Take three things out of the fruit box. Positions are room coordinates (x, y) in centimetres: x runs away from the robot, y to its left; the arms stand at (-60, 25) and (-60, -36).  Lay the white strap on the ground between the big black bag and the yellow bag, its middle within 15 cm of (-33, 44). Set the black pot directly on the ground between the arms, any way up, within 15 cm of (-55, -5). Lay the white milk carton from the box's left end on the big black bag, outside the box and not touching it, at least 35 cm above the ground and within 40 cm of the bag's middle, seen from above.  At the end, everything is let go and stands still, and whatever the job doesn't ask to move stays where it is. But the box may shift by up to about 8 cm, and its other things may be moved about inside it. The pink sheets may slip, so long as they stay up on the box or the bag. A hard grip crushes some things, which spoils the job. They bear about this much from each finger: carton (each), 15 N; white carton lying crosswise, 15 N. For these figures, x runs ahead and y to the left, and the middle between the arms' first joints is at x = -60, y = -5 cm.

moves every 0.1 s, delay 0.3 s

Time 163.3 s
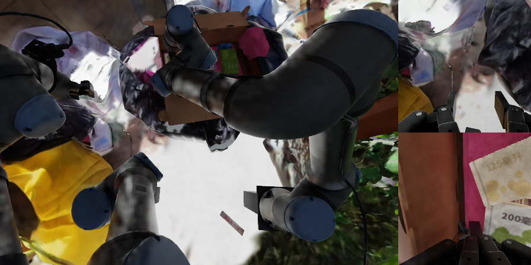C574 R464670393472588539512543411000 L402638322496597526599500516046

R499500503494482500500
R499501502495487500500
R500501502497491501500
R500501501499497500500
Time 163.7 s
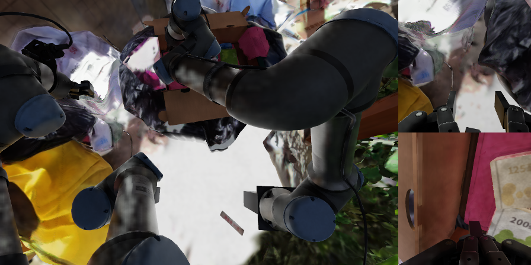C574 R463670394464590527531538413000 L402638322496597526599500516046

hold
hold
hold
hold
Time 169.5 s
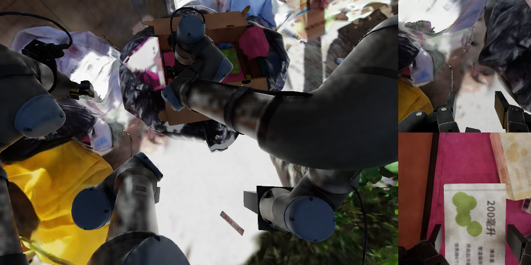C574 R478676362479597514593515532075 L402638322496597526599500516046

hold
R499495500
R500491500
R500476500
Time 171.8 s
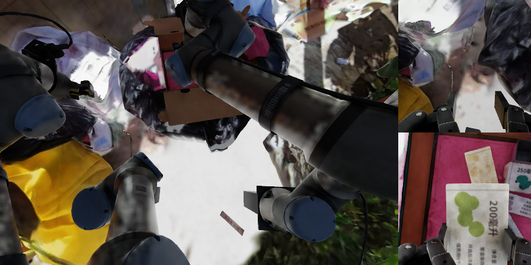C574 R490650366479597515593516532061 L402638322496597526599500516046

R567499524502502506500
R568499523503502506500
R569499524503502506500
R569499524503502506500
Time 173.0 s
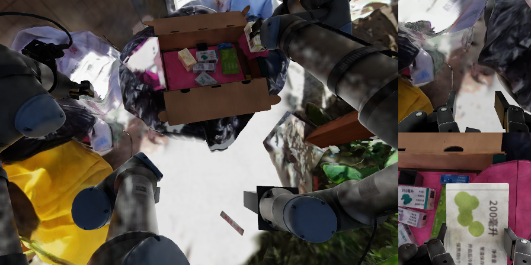C574 R558648391461588526590532528061 L402638322496597526599500516046

R552508520502501504500
R543515516502501504500
R526528512501501503500
R519537510
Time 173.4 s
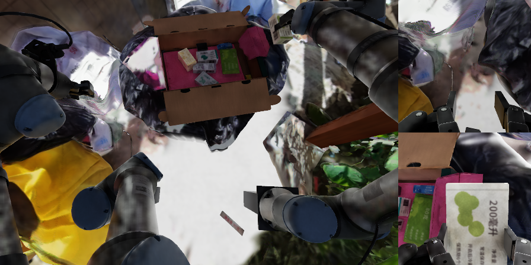C574 R582648399455584530589538527061 L402638322496597526599500516046

R506549507
R500558504
R495553502
R495544501
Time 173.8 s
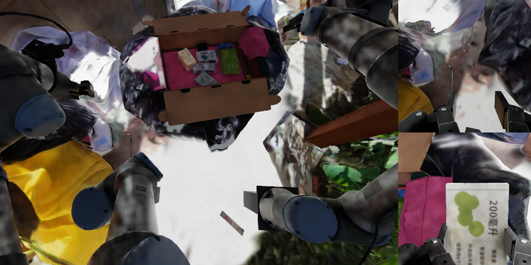C574 R592658404453582532588540527061 L402638322496597526599500516046

R495530501
R494524501
R494518502
R495517502
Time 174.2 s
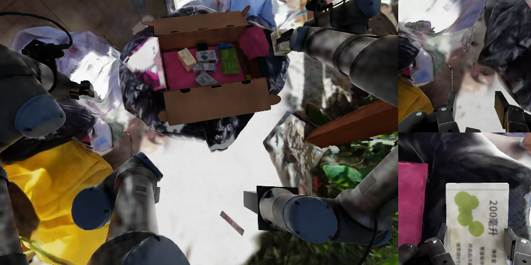C574 R592675405453582532588540527061 L402638322496597526599500516046

R496511501
R497506500
R499502499500500500517
R499502499500500500517
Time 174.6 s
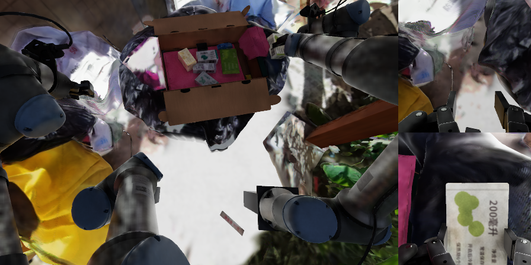C574 R590681406453582532588540527061 L402638322496597526599500516046

R499502499500500500516
R499502500500500500505
hold
hold
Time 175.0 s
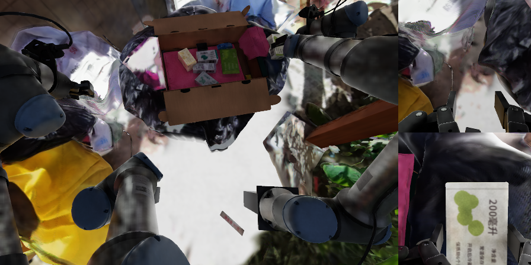C574 R589682406453582532588540527075 L402638322496597526599500516046

hold
hold
R503496498 L505500503500500500528
R505491497 L509501506500500500528
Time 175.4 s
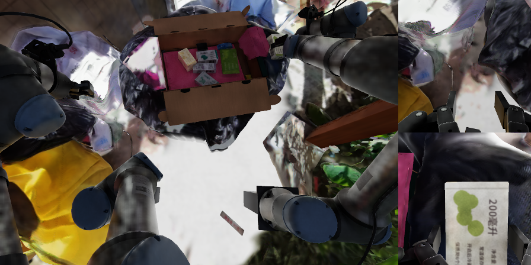C574 R589683406453582532588540527078 L402638322496597526599500516046

R513478492 L522501516500500501527
R519467488 L530501523500500501513
R525452481500501499500 L546500534
R525444477500502497500 L552501539
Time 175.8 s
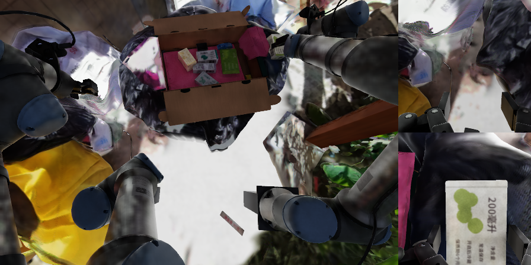C574 R590681405453582531588540527078 L404639323496597526599500516066

R522437472500505492500 L559501544499499500500
R517436469500507488500 L559502544
R511437468500509486500 L560501544500499501500
R508439469500509486500 L560501544
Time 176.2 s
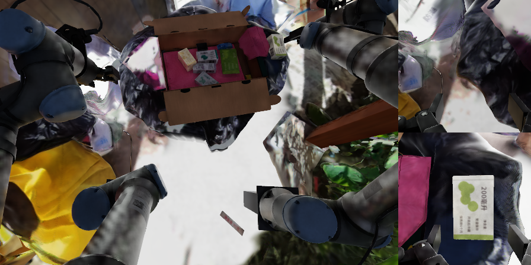C574 R598664398456584532589538525078 L420639335495597526599501517074

R505450473500508488500 L560501544
R505458477500506489500 L560501544
R503473485500504493500 L560502543499499501500
R502481490500503495500 L560502544
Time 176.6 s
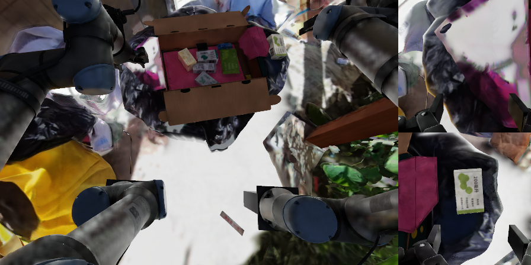C574 R603642387474590536596522515078 L442639352494597525598501518074

R501492496 L560503544
R500496498 L560503544
L560507543
L559512543500500501500
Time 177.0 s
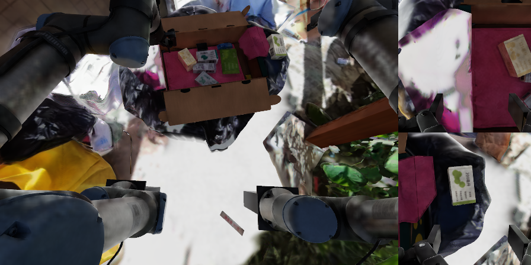C574 R604633382484592537599514510078 L461639366493597525598502518074

L555522542
L552529541
L541533534
L533531528
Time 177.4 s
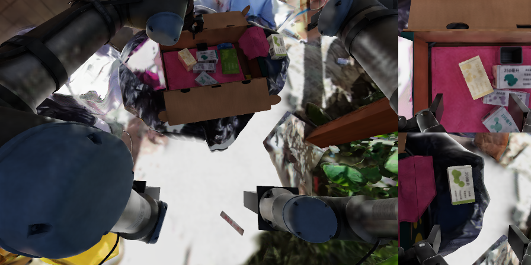C574 R604632381485592537599513509078 L486642384493597525598503518074

L520524517
L514516512
L506508505
L503504502
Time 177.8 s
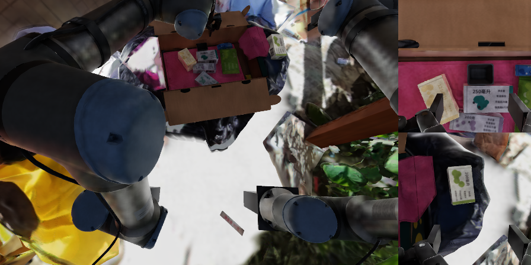C574 R604632381485592537599513509078 L500653396492597525598503518074

hold
hold
L500506501
L499510501
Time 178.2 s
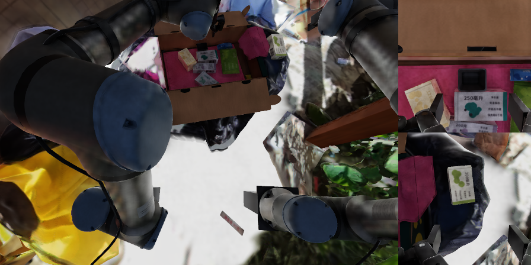C574 R604632381485592537599513509078 L502656398492597525598503518074

L498523503
L497533505500499500500
L497539507
L497538507
L497535507
L497533507
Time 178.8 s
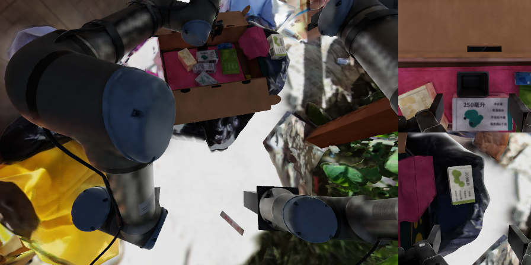C574 R604632381485592537599513509078 L502663399492597525598503519074

L498525505
L498519504
L499510502
L499506501
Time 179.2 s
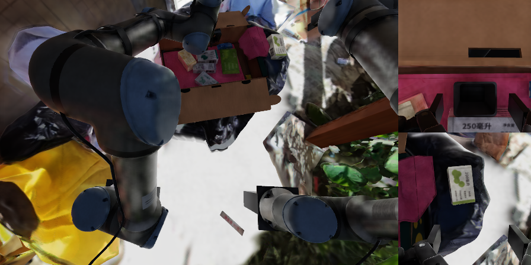C574 R604632381485592537599513509078 L501676402492596525598503519074

L500502500500500500460
L500502500500500500460
L500502500499500500460
L500502499499500500460
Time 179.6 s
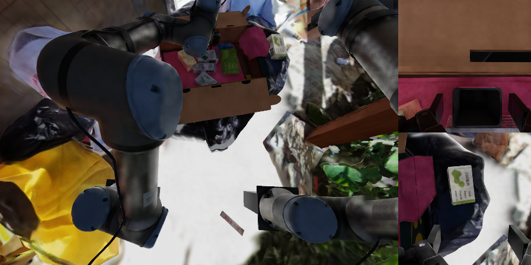C574 R604632381485592537599513509078 L501680403492596525598503519073

L500496499499500500460
L500491499500500500460
L500476498500500500460
L501463499
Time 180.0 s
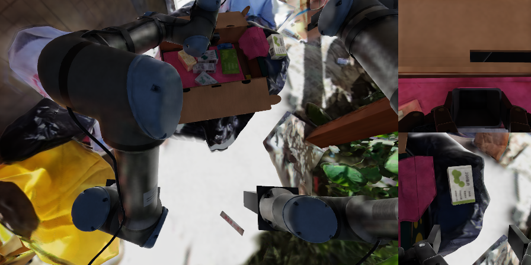C574 R604632381485592537599513509078 L501680403492597525598503519050

L501449494
L501445489
L501449481
L501458478
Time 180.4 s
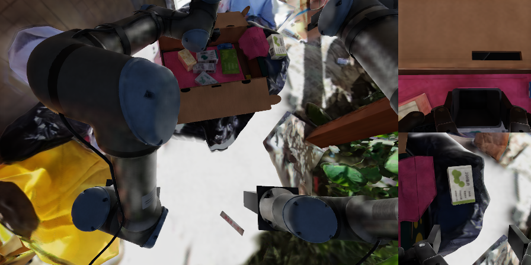C574 R604632381485592537599513509078 L500674402492597524598503519050

L501473480
L501483486
L501492493
L501495497
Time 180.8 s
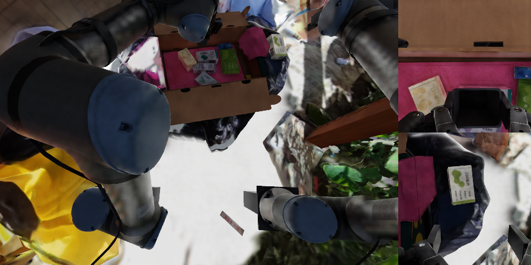C574 R604632381485592537599513509078 L501655395492597524598503519050

L500498500
hold
hold
hold
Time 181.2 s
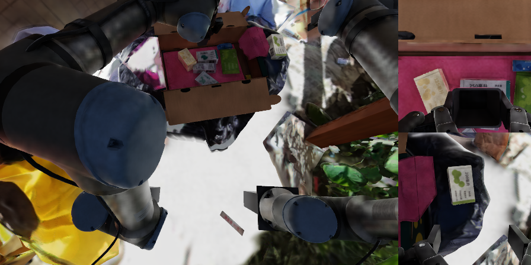C574 R604632381485592537599513509078 L501653393492597524598503519050

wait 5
L500499494
L500499488
L501499472
L502499461
L502498444
L502497435
L502497427500500499490
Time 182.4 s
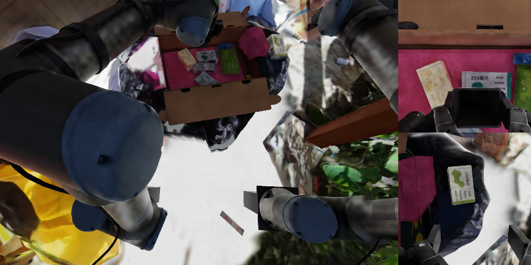C574 R604632381485592537599513509078 L501652387492597524598503519050

L503496426
L503497425501500498490
L503496425
L502497426
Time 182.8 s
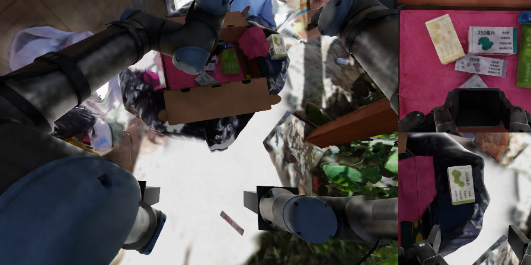C574 R604632381485592537599513509078 L502650363492597525598503519050

L502497426500501499490
L502498425
L502497425
L502498425
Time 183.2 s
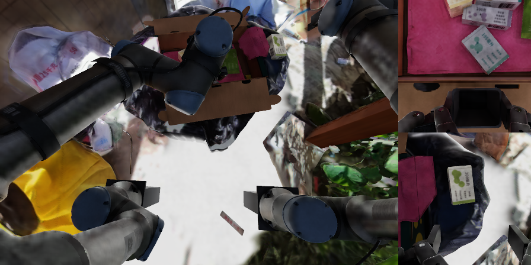C574 R604632381485592537599513509078 L503649336494596526598501519050

L502498426
L502503426500500499490
L502506426
L502514426
